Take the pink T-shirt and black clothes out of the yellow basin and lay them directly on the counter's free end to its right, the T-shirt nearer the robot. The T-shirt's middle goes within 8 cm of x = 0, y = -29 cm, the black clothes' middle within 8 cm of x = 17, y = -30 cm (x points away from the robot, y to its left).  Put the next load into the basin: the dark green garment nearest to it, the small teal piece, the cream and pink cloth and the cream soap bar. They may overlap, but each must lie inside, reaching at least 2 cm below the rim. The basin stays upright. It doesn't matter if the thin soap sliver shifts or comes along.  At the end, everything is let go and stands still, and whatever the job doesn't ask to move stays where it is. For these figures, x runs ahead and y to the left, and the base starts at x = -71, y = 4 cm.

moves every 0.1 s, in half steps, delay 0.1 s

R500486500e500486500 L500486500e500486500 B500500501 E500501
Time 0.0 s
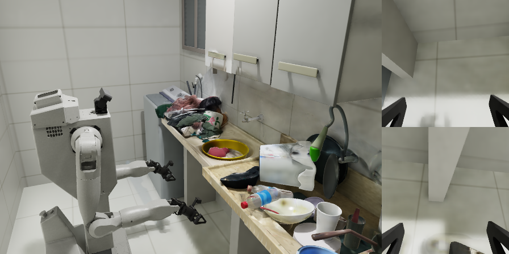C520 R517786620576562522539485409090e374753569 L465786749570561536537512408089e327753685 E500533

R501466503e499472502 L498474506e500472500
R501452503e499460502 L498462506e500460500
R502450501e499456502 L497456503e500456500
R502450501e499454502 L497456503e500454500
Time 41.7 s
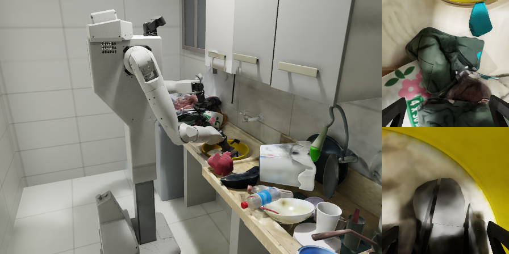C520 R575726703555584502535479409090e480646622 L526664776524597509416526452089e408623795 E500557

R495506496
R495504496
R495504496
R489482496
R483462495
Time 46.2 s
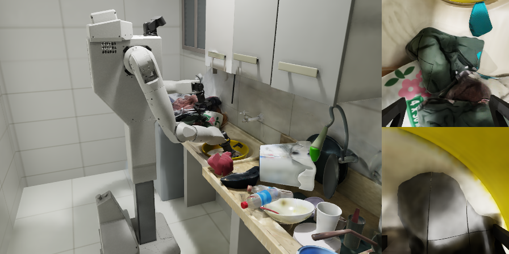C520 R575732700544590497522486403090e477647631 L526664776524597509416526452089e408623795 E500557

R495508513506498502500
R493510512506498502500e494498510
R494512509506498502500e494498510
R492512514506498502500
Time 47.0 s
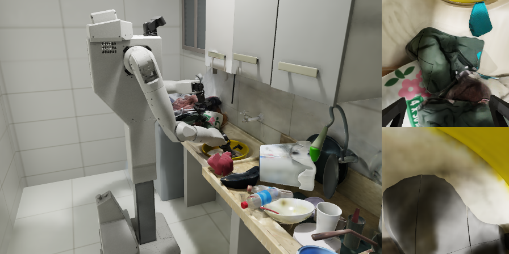C520 R575736703542591503524492403090e477647633 L526664776524597509416526452089e408623795 E500557

R498498506
R497500503
R497500503
R499498504
R499498504
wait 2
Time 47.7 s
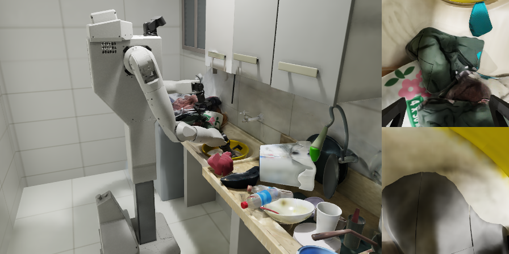C520 R574736703542591503524492403090e477647633 L526664776524597509416526452089e408623795 E500557

hold
hold
hold
R500498500500500500460
R500498500500500500460
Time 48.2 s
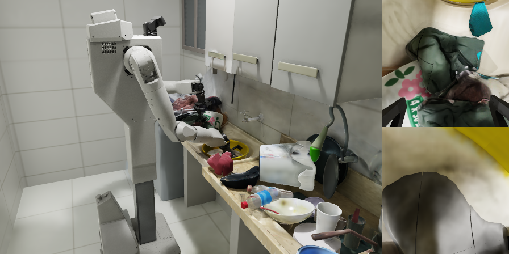C520 R574736704542591504524493403079e477647633 L526664776524597509416526452089e408623795 E500557

R497500497500500500460
R499500493500502500460
R494504493499500502460
R495504496499500502460
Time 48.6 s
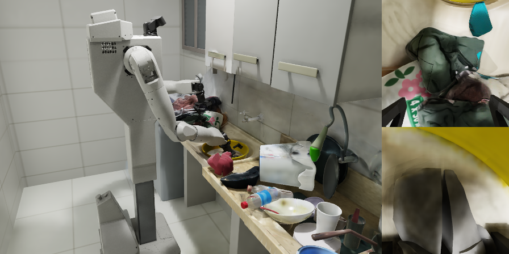C520 R576734705543590504524493403072e478647634 L526664776524597509416526452089e408623795 E500557

R496502494499500502460
R493472497501496498490
R492440499502492494490
R495418502504490491490
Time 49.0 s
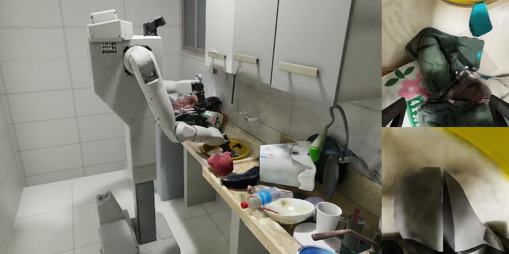C520 R571732705541591506528494404072e476648631 L526664776524597509416526452089e408623795 E500557

R511404500503490486490
R520392499504490484490
R520390499504492484490
R514398491505486483490
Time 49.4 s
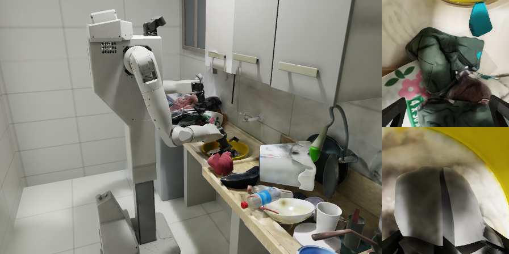C520 R569717705545588511535494406072e472650620 L526664776524597509416526452089e408623795 E500557

R512406485506482481490
R516408470508476475490
R518408460507474473490e541466374
R520402454507472471490e553452362
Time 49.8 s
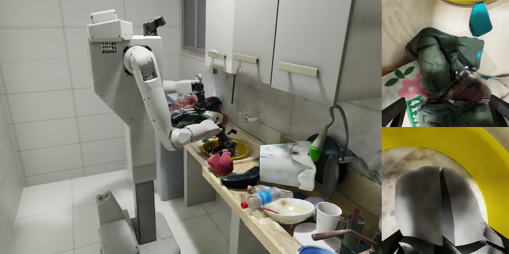C520 R568705702551583523548494413072e473648605 L526664776524597509416526452089e408623795 E500557

R527390448509468467490e555440356
R524380449510464465490e553430355
R527374442509464461490e552420353
R524384445508466464490e545422370
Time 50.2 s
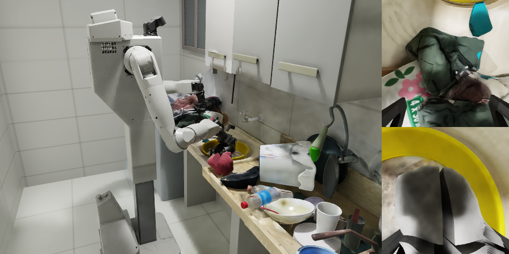C520 R567694696556574537562492422071e479641586 L526664776524597509416526452089e408623795 E500557

R523394449506470468490e539426386
R520420465503480475490e528446425
R518446481502492484490e517468462
R520462497502500490490
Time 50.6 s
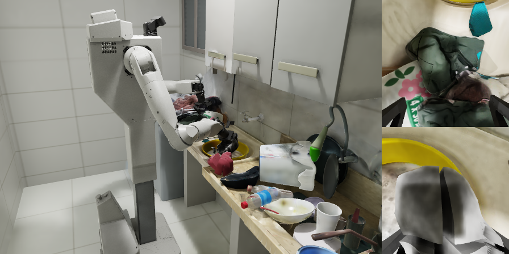C520 R570685686559568543569484430071e483633571 L526664776524597509416526452089e408623795 E500557

R510464519507498494490
R510464519507498494490
R514464514505500493490
R515466510503500493490
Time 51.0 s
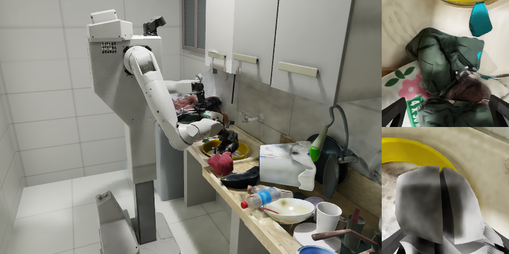C520 R569684687559567545570485430071e483632570 L526664776524597509416526452089e408623795 E500557

R512472509504500495490
R509482506
R504492501
R500496500
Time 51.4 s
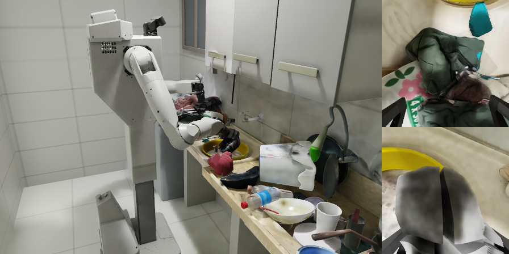C520 R571681688560565546570485430071e484631570 L526664776524597509416526452089e408623795 E500557

hold
hold
hold
hold
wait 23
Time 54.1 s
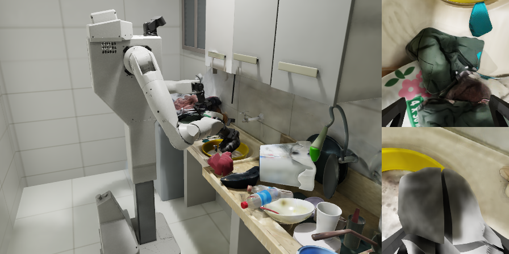C520 R571681689560565546570485430071e485630569 L526664776524597509416526452089e408623795 E500557

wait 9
R512488475497496501490
R525478448495490502490
R542466416492488503490
R563460391488490502490
R561462391490488503490
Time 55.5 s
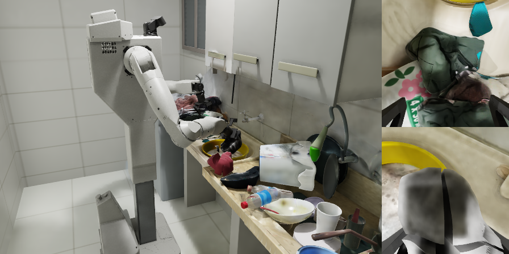C520 R576677677554569549576486437071e488622561 L526664776524597509416526452089e408623795 E500557

R550468395492488503490
R546482389492496503490
R545490387491502505490
R544500390491504507490
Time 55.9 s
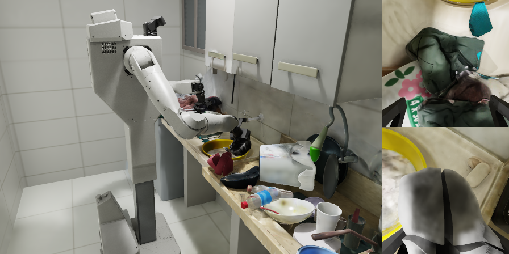C520 R584672657549572549580485442070e491609549 L526664776524597509416526452089e408623795 E500557

R538508393491504507490
R531524416491504507490
R528534436492506510490
R521546463492508510490
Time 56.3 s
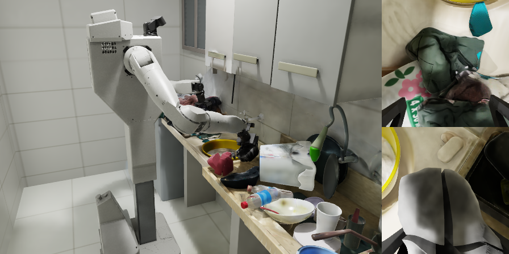C520 R591676639546578543579485441070e491603545 L526664776524597509416526452089e408623795 E500557

R514554486494506510490
R511556500496504511490
R511554500494506510490
R512526498496504505490
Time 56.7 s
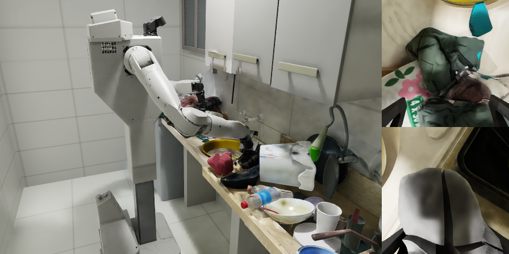C520 R593688637542583538578489439070e493606548 L526664776524597509416526452089e408623795 E500557

R507506498
hold
R500504496
R500504496
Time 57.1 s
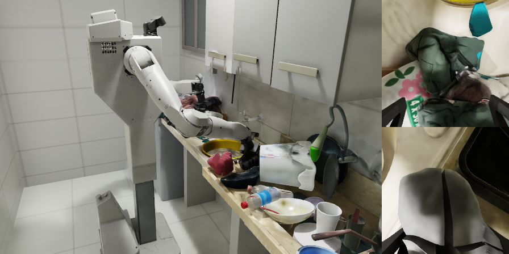C520 R593688639542583538578489439070e494608550 L526664776524597509416526452089e408623795 E500557

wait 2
R498500499499500502521
R499498497500500500521
R501498498500500500518
hold
